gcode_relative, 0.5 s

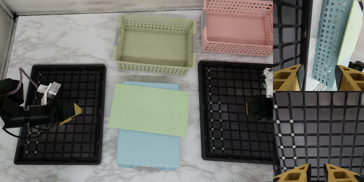R 263 -322 130, 16 -1 -99, -6 -100 0, 18. L 276 229 100, 17 -80 -58, 9 -57 82, 39. Camera 145 32 694, 32 0 -95, -3 -100 -1

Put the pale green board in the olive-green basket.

T1 G91 G1 X0.0 Y0.0 Z0.0 A0.0 B0.0 C0.0 S18.0
T2 G91 G1 X-1.0 Y-36.2 Z-20.8 A-11.8 B-1.5 C1.9 S39.0
